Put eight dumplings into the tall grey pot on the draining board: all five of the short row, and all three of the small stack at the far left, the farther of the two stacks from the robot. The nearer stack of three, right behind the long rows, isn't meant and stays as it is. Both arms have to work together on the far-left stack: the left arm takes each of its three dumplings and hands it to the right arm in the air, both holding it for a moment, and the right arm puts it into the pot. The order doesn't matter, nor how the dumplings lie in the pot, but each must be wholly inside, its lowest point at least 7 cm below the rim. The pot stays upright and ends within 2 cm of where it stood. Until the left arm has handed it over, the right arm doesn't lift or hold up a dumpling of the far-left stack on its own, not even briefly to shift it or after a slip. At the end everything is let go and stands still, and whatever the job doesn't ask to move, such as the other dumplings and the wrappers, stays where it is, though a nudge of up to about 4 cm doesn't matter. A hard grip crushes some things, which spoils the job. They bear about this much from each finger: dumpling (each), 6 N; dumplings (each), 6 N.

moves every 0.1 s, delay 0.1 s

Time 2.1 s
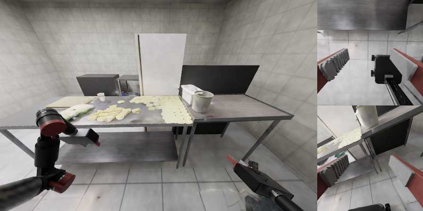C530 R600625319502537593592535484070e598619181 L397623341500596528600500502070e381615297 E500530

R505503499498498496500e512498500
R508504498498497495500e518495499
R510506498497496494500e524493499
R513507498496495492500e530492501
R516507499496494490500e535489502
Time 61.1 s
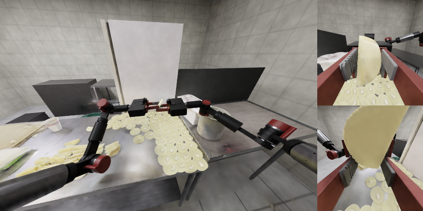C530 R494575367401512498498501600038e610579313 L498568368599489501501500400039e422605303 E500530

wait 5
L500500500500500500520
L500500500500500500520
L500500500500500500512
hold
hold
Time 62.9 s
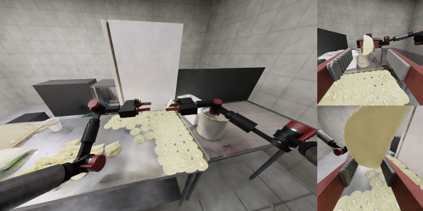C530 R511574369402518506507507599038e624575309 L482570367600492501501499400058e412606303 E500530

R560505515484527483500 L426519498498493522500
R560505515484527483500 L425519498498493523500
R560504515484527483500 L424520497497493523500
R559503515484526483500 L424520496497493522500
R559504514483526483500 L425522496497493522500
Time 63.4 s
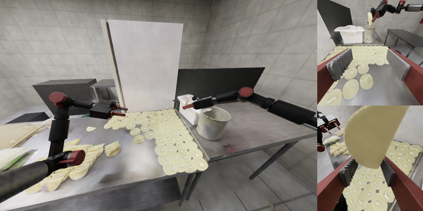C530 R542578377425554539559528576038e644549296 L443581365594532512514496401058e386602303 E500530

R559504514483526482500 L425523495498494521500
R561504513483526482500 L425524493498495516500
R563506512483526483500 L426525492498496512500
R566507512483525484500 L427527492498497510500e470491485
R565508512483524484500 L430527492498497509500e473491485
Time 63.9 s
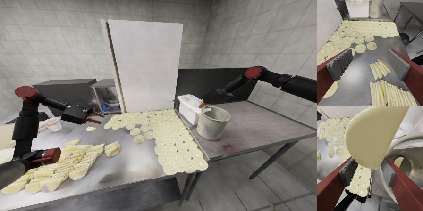C530 R576583385469586542594521527038e637529295 L404594362578559518524498403058e364594297 E500530

R556507510485521486500 L429528491498496509500
R546506508487518489500 L428529490499496510500
R531505505491513492500 L428529489499497510500
R519504503494508495500 L428529489498497509500
R508502501497503498500 L437529491498496508500
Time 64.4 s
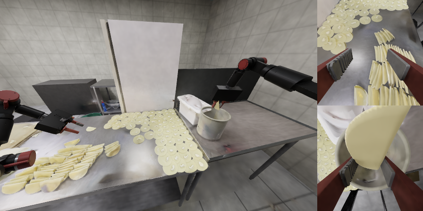C530 R602586390500597526600502491038e620526303 L366610356566572520529501404058e350588289 E500530

L445529493498496508500
L464531495499498507500
L479533497499498507500
L491526498499499505500
L497518499
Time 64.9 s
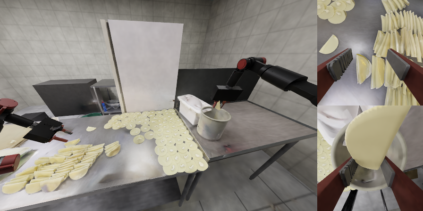C530 R604586390502597524599501489038e617526305 L345626353555581521533502406058e344585284 E500530

L500508500
L500503500
hold
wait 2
R500510500
R500520500498500500500
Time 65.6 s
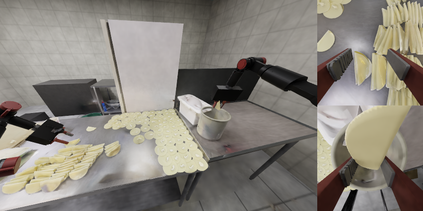C530 R603587390502597524599501490038e618527305 L345630353554582521533503406058e344587283 E500530

R502535499495500500500
R501547499494500501500
R500546500496500500500
R500539502498500500500
R500537503
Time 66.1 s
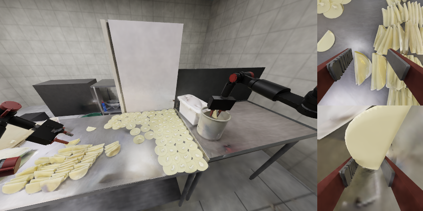C530 R603608390501599517600500490038e618537309 L345630353554582521533503406058e344587283 E500530

R501537504
R501539504499500500500
R501542503
R501542502
R500541502
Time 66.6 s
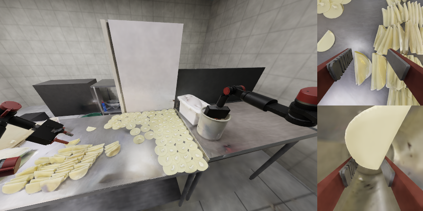C530 R603630392501599516599501490038e618547311 L345630353553582521533503406058e344587283 E500530

R500531501
R500520500
R500509501
R500503500
hold
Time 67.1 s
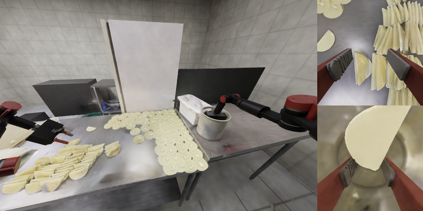C530 R603639392501599516599501490038e618553313 L345630353553582521533503406058e344587283 E500530

hold
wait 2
R500499500500500500518
R501499500500500500518
R500500500500500500510
hold
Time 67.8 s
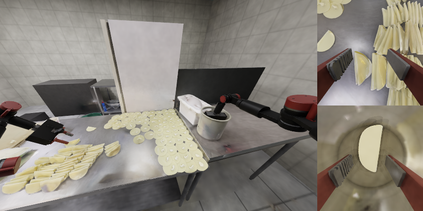C530 R603639392501599516599501490056e618552313 L345630353553582521533503406058e344587283 E500530

hold
hold
R500490500
R500480499
R500461498
R500446497
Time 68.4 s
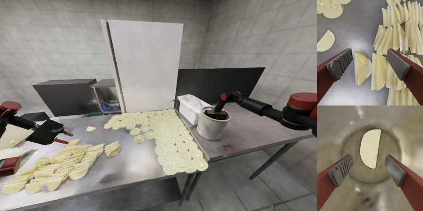C530 R604631392502599516600500490056e618547311 L345630353553582521533503406058e344587283 E500530

R500436497502500500500
R499433496
R497434495503500500500
R493436495505500500500
R481451494509492505500
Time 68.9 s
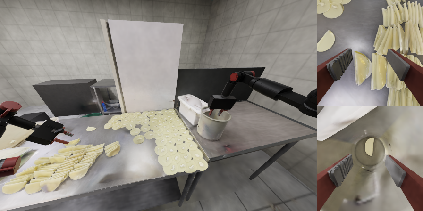C530 R603600390502598519600500490056e620534307 L345630353553582521533503406058e344587283 E500530

R470466493513484510500
R460476490516478514500
R453481489518476516500
R451484488518476517500
R451484487518475517500
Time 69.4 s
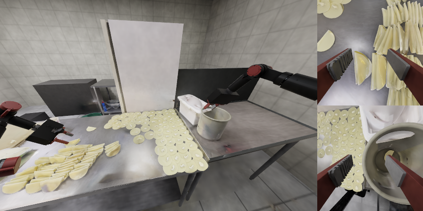C530 R579583384465584541592522533056e639532294 L345630353554582521533503406058e344587283 E500530

R452486487517475516500
R454487489517476516500
R453487488517476516500
R453487487516477516500
R448486486516476516500
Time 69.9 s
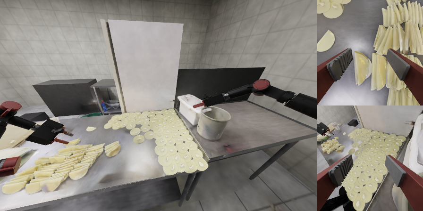C530 R555576377427557539560526576056e648547292 L345630353554582521533503406058e344587283 E500530

R447487486516476516500
R447488486515475517500
R448488486515475517500
R448491487514477515500
R449494489513479513500
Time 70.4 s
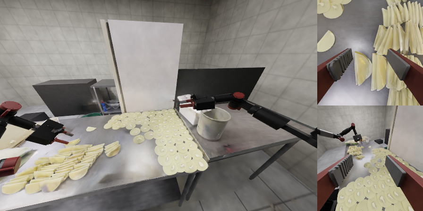C530 R528568370403522511513508599056e638567303 L345630353553582521533503406058e344587283 E500530

R454498493506489507500
R458500496500497502500
R471501498
R481502498
R491501500
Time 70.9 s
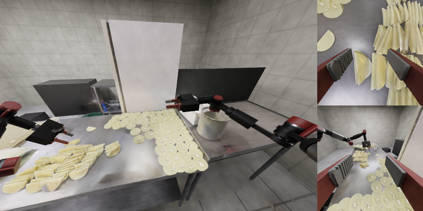C530 R508567367401512498498500600056e621573311 L345630353553582521533503406058e344587283 E500530

R497500500
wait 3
B498504496
B495509492
B493513488
B491516486
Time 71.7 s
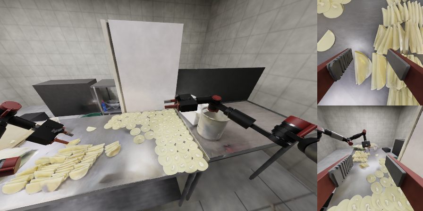C530 R506567367401512498498500600056e619573311 L345630354554582521533503406058e344587283 E500530

B490516485
B490516485
B490516485
B491516485
B491516485
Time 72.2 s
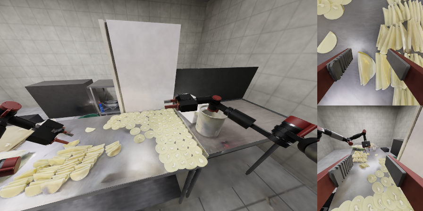C530 R509566367401512500500500600056e621572310 L347629357554582520531503405058e346586287 E500530

B491516485
B490516485
B490517484
B490517484
B490517485
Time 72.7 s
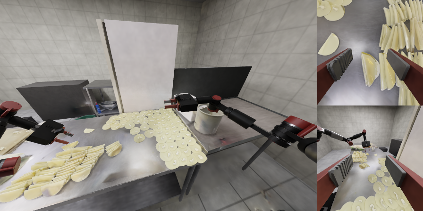C530 R509566365401512500500500600056e621572308 L347629355554582520531503405058e345586285 E500530

B490516485
B490516485
B491516485
B491516484
B491516484
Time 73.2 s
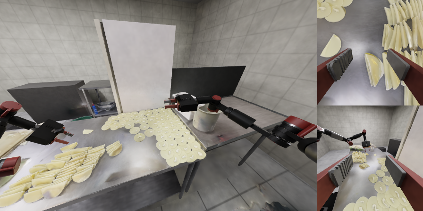C530 R511564368401512499499500600056e624570312 L350626356554582520532503405058e349583286 E500530

B490516485
B490516485
B490517485
B490517485
B490517484
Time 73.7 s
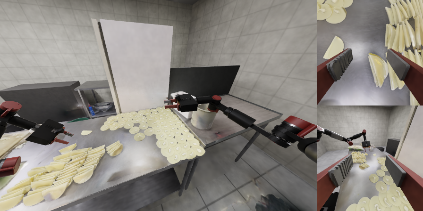C530 R508564366401512499499500600056e621570310 L346626355554582520532503405058e345583285 E500530

B490516484
B490516484
B490516485
B490516485
B490516485
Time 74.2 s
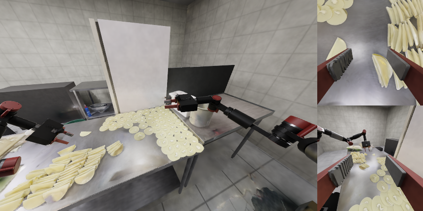C530 R508564366401512500500500600056e619570308 L346627357554582520530503405058e344583287 E500530

B491516485
B491516484
B491516484
B490516485
B490516485
